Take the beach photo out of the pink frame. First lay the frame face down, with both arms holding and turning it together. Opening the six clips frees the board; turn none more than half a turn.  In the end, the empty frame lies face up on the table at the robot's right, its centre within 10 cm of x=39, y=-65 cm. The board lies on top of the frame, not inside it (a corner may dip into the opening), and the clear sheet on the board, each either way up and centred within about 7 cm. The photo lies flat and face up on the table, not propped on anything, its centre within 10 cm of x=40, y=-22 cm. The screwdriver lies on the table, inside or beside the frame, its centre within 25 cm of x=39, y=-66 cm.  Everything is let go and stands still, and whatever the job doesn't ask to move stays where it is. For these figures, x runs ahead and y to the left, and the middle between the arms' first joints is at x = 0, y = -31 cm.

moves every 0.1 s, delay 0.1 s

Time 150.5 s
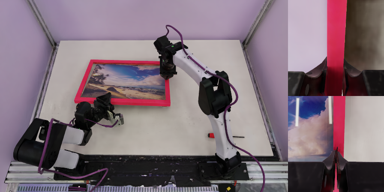C560 R525721406501593537600500498000 L460716377561526575501594466020

R502506494497500498500 L500498501
R502506494497500498500 L500498501
R502506494497500498500 L500498501
R502506494497500498500 L500498501
R502506494497500498500 L500498501
R502506494497500498500 L500498501
R502506494497500498500 L500498501
R502506494496500498500 L500498501
R502506493496500498500 L500497500
R502506493496500498500 L500497500
R502506493496500498500 L500497500
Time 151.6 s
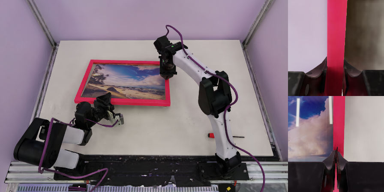C560 R525721406501593537600500498000 L460716377561526575502594465020

R502504493496500498500 L500497500
R501502494496500498500 L500497500
R501497494496500498500 L500497500
R501494494496500498500 L500497500
R501490494497500499540 L500498500
R501486494497500499540 L500498500
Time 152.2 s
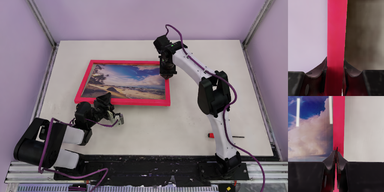C560 R525721407501593536600499498003 L460716377561526575502594465020

R502485493497500499540
R501483494498499500511
R499477498502499502506 L501505498500501503490
R497471502504500503500 L501505498500501504490
